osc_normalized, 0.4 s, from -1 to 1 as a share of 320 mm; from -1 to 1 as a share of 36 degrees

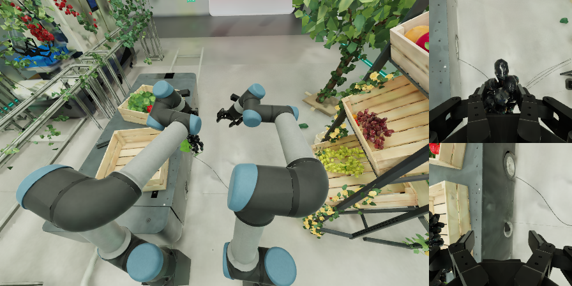R 655 -52 321, 18 50 -85, 3 -86 -50, 75. L 652 129 366, 41 -26 -88, -12 -96 23, 39. Camera -53 -35 978, 65 4 -76, 3 -100 -3

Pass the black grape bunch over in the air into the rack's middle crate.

[-0.205, 0.246, 0.190, 0.195, -0.027, 0.358, -0.76, 0.000, 0.000, 0.000, 0.000, 0.000, 0.000, 0.99]
